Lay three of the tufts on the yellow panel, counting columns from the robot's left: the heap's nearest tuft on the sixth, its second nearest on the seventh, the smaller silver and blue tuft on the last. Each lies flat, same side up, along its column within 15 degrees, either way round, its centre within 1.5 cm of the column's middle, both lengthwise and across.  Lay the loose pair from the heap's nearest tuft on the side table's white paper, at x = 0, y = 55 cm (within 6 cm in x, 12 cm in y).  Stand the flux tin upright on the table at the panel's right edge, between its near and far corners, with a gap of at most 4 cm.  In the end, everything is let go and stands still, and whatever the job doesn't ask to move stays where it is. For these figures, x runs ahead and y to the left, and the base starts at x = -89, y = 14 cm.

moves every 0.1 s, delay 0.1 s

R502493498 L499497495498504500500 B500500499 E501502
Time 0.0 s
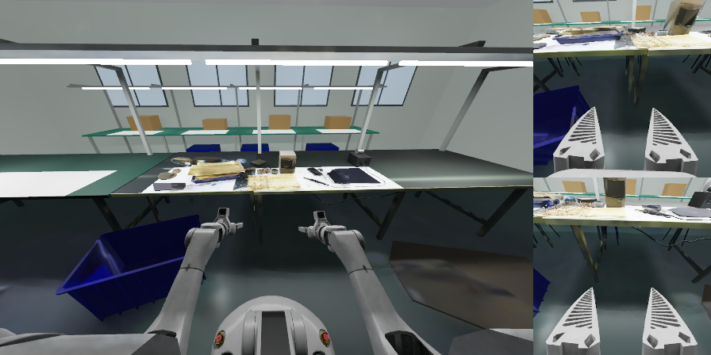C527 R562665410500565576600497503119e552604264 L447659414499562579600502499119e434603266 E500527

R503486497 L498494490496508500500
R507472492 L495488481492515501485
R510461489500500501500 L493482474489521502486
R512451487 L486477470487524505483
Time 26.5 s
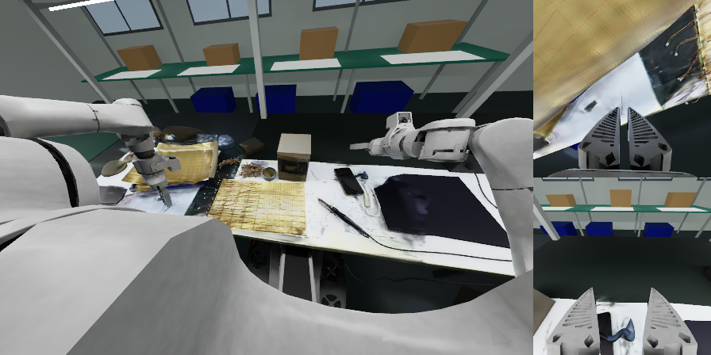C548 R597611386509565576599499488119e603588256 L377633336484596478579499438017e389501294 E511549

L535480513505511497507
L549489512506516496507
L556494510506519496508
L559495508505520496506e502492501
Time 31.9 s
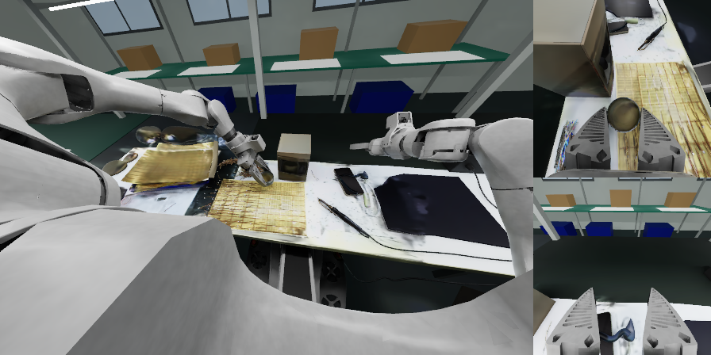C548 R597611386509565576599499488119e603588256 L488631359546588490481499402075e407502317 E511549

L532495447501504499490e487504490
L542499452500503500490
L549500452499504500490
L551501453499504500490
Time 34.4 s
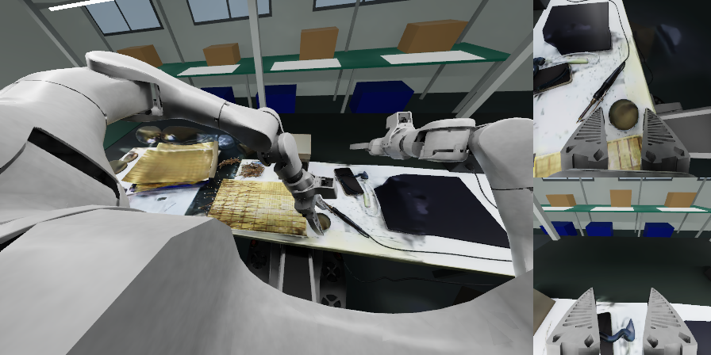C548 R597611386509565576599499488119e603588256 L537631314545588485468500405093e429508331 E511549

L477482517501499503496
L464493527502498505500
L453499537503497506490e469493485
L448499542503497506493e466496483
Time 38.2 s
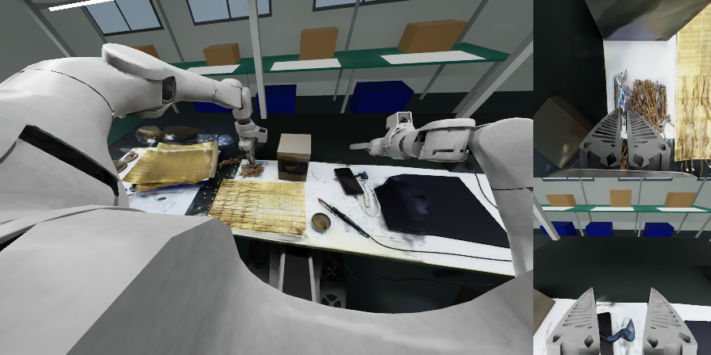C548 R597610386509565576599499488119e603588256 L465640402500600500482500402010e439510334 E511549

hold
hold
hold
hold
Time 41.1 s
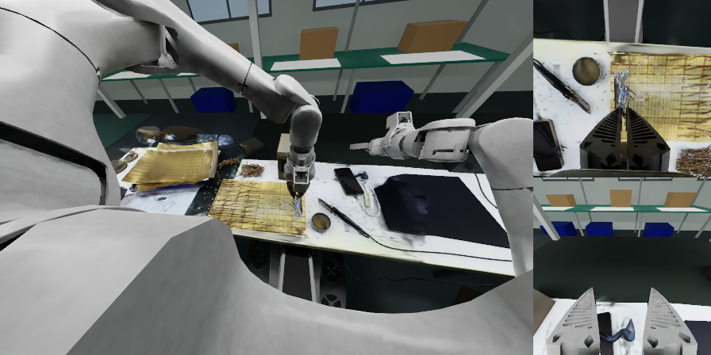C548 R597611386509565576599499488119e603588256 L519632338499600500401499515010e452492331 E511549

L505521496
L500517500
L500511500
L501506501
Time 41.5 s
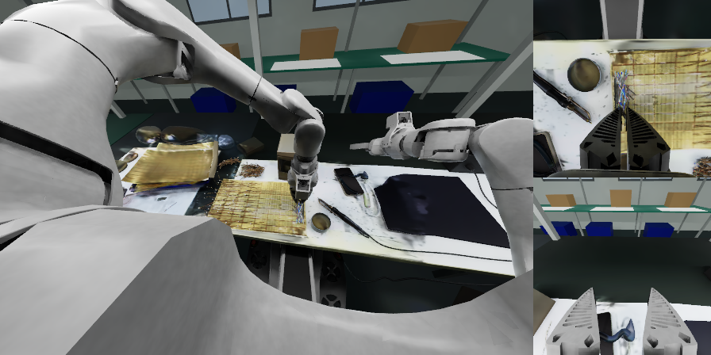C548 R597611386509565576599499488119e603588256 L520638336500600499401500517010e456496332 E511549

L501503501
L500502501
hold
hold
hold
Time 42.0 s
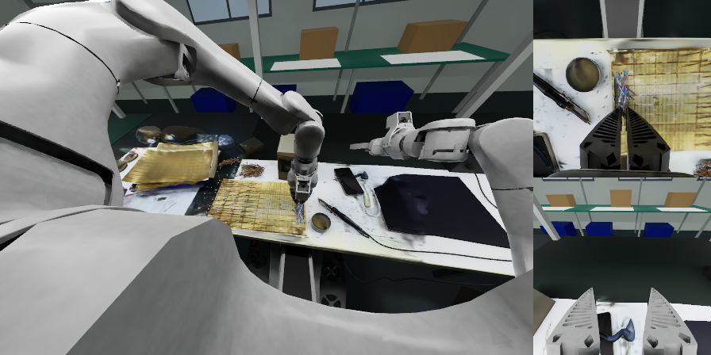C548 R597611386509565576599499488119e603588256 L520639337500600500401500517010e456496332 E511549

hold
hold
hold
L501500500500501500519
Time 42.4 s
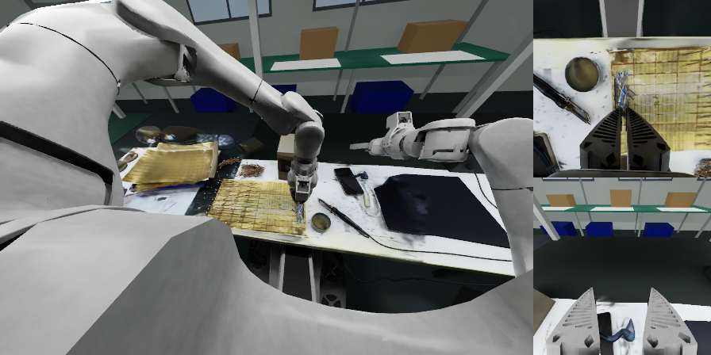C548 R597611386509565576599499488119e603588256 L520639337500600500402500517013e456496332 E511549

L501499500500501500519
L500490500499500500512
L500481501
L493476504500496500500
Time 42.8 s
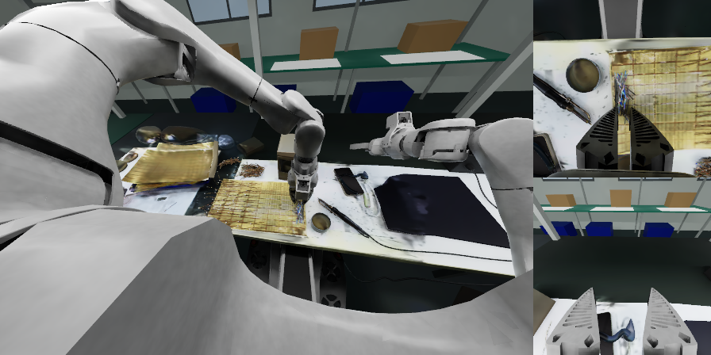C548 R597611386509565576599499488119e603588256 L520636337500600499402500518027e454495332 E511549

L486475505500492500500
L472484512500483500500
L461494517500476500500
L454497519500472500500
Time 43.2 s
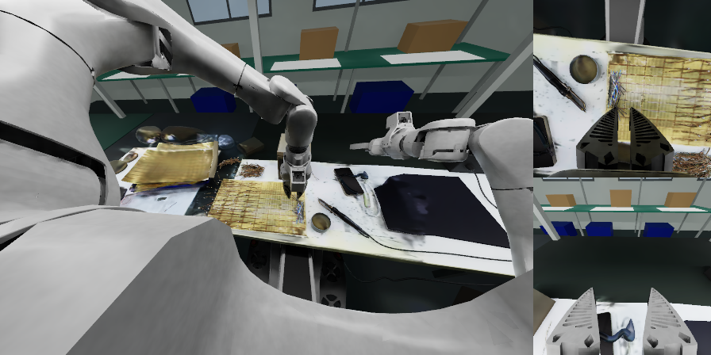C548 R597611386509565576599499488119e603588256 L507631341499600499400499492027e442491329 E511549

L453497520500471499500
L453497523501470499500
L454497525500470500500
L456497527500470499505
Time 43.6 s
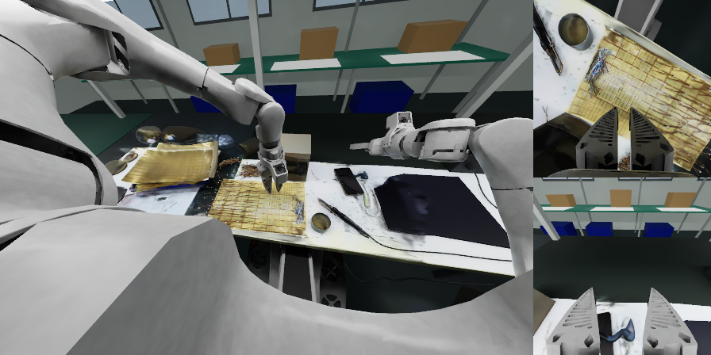C548 R597611386509565576599499488119e603588256 L490631349500600499410499457027e428491326 E511549

L456497530500470499500
L458497533500470500500
L459498535500470500500
L460499535500470500500
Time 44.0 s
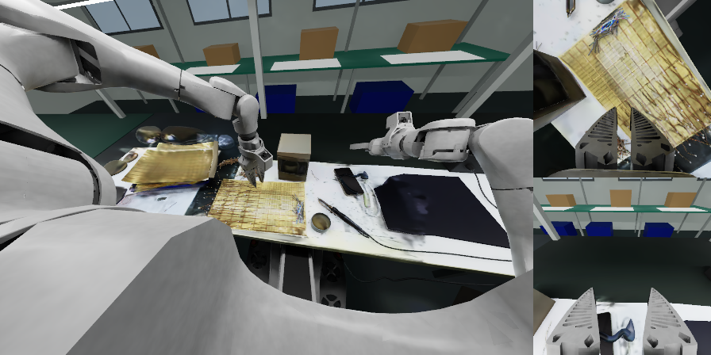C548 R597611386509565576599499488119e603588256 L470630364500600500440500420030e417493322 E511549

L460500535500470500500
L463500533500472500500
L465501531500474499500
L474501522500481499500
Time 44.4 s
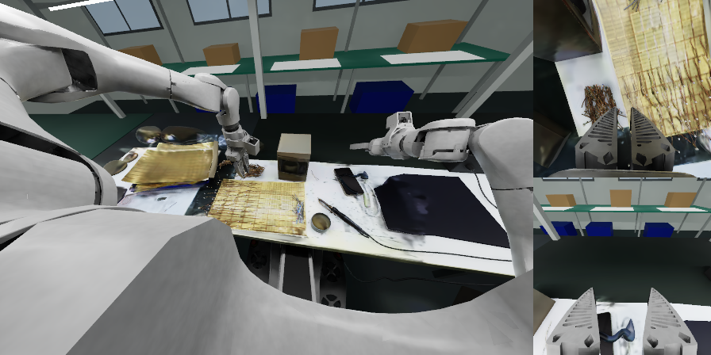C548 R597611386509565576599499488119e603588256 L456630376500600500471500404030e414495321 E511549

L483501514499487500500
L494500506499493500500
hold
L502500498
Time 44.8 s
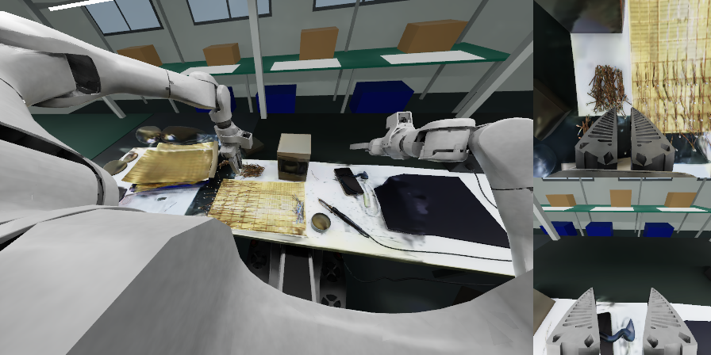C548 R597611386509565576599499488119e603588256 L451631380500600500482500402030e414496321 E511549

L502499499
L502499499
L502499499
hold
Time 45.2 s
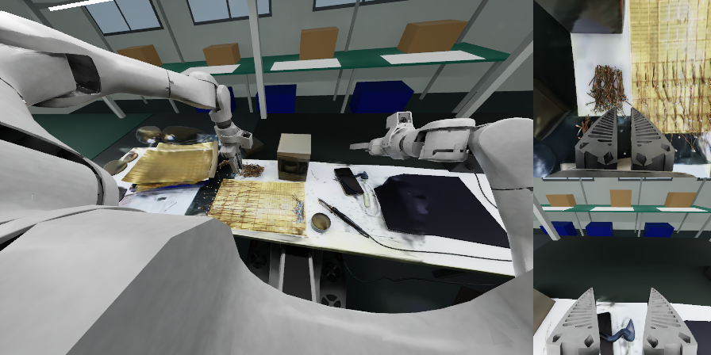C548 R597611386509565576599499488119e603588256 L452631379500600500482500402030e414496321 E511549

hold
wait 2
L507503499
L514506498
L522512496
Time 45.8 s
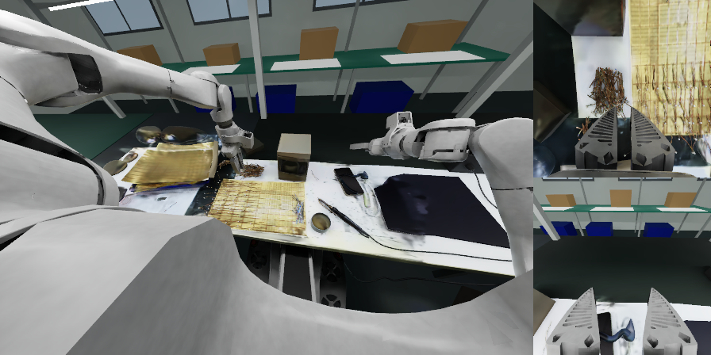C548 R597611386509565576599499488119e603588256 L456632379501600500482500402030e416497323 E511549

L527516494500500499500
L518519494
L506519496
L501514498
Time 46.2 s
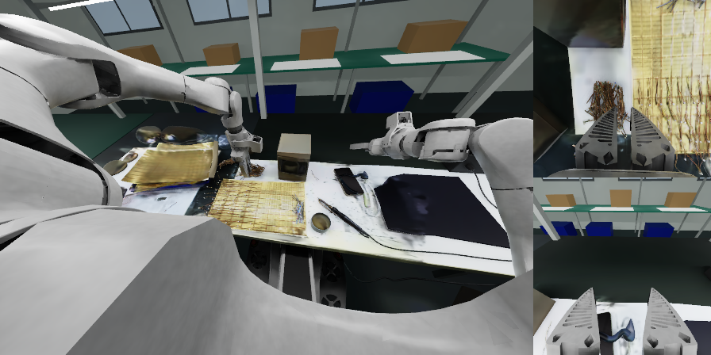C548 R597611386509565576599499488119e603588256 L462638378501600500482500402030e419500325 E511549

L500510499
L500505501500499500480
L500502502500500500480
L500501502500500501492
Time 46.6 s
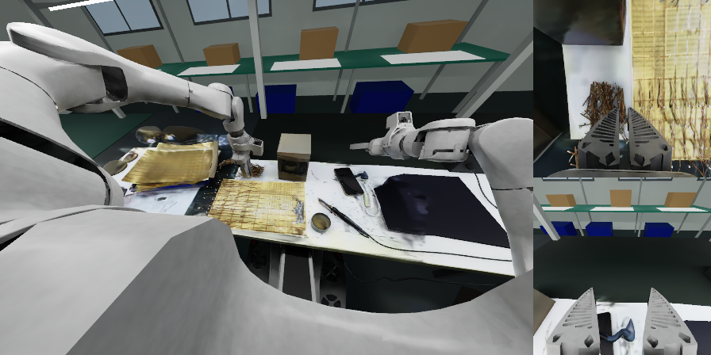C548 R597611386509565576599499488119e603588256 L463639378501600500483500401017e420501326 E511549

L500501501500500501494
L499501500500500500494
L499501500500500500494
L499501500500500500504
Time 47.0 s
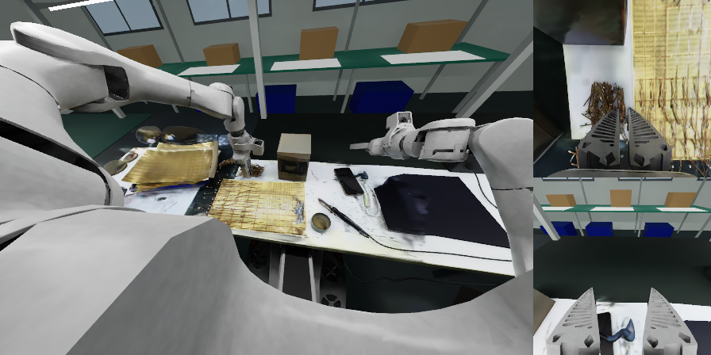C548 R597611386509565576599499488119e603588256 L463640378501600500483500401017e421501326 E511549

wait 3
L500492501
L500483501
L502475499500503500500
L503471496501505500500
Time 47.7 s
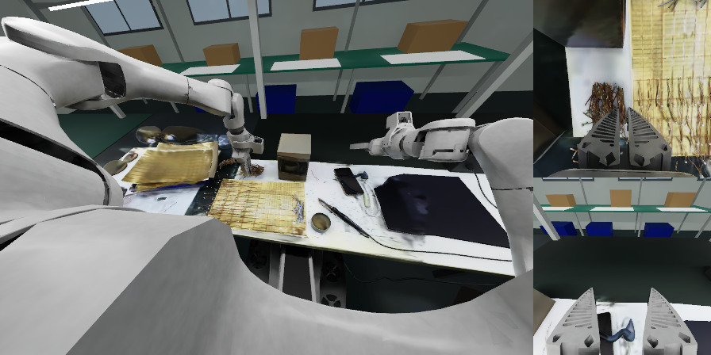C548 R597611386509565576599499488119e603588256 L463633376501600498480499402017e420498325 E511549

L510480489501515500500
L515491481501523500500
L521496473501529500500
L524496470501532500500
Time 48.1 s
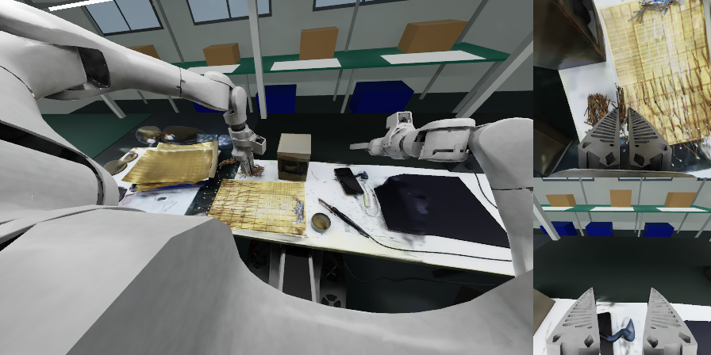C548 R597611386509565576599499488119e603588256 L470630368500600499448499414017e419494323 E511549

L526497468500534500500
L526497467500534500500
L525498467500534500500e504495500
L524498467500534500500e506495501
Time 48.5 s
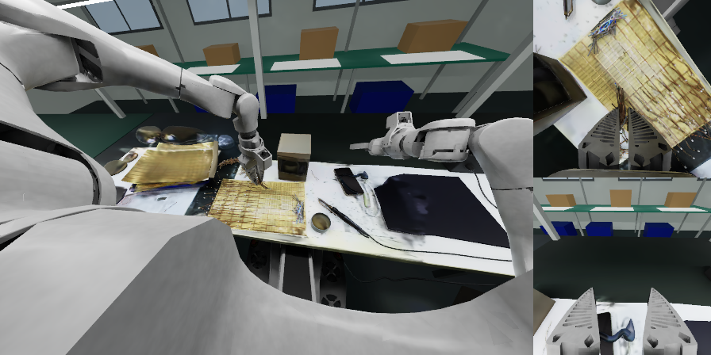C548 R597611386509565576599499488119e603588256 L480630354500600499414499449017e421491323 E511549

L524499465500534500500
L524499465500534500500
L524499468500533500500
L523499470501531500500
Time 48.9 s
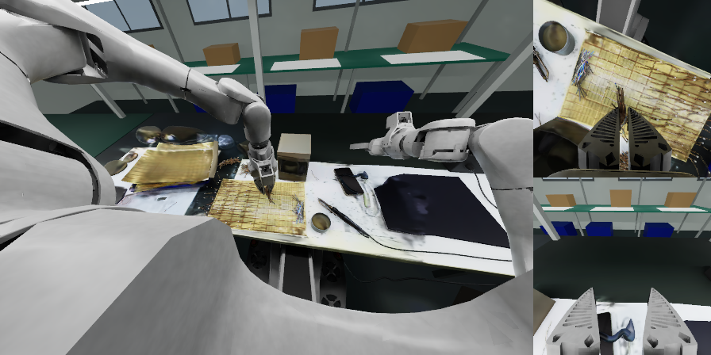C548 R597611386509565576599499488119e603588256 L490630341499600499400499494017e426490325 E511549

L517507478501523500500
L511515484500516500500
L506518491500508500500
L501519497
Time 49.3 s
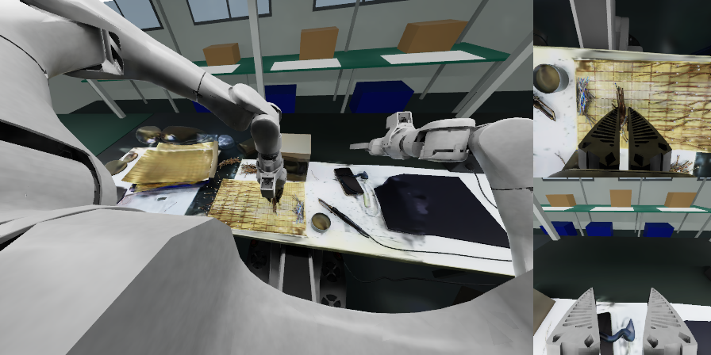C548 R597611386509565576599499488119e603588256 L494635335499600500401500513017e432491327 E511549

L500515500
L500510500
L500505501
L500502502
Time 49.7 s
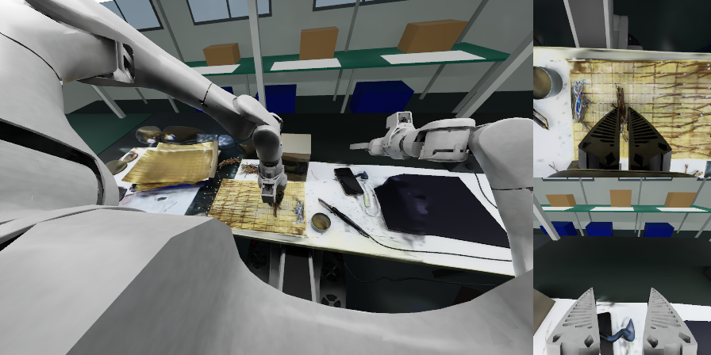C548 R597611386509565576599499488119e603588256 L494638335499600499401499513017e433493329 E511549

L500500502
L500500502
L500500502
L501500502
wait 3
L500500501500500500517
L500500501500500500517
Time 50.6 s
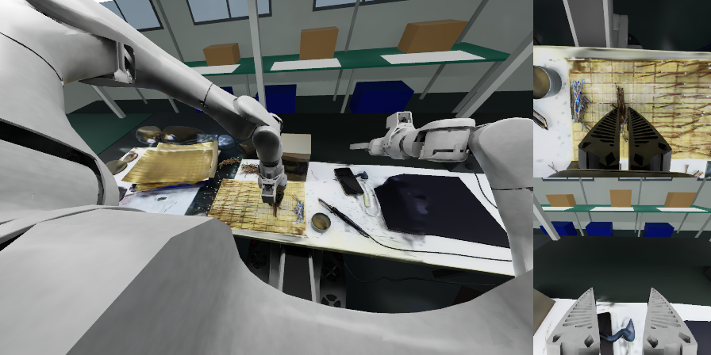C548 R597611386509565576599499488119e603588256 L494639335499600500401499513026e433492328 E511549

L500490500500500500511
L500481499
L496476505499494500500
L491477512499489500500
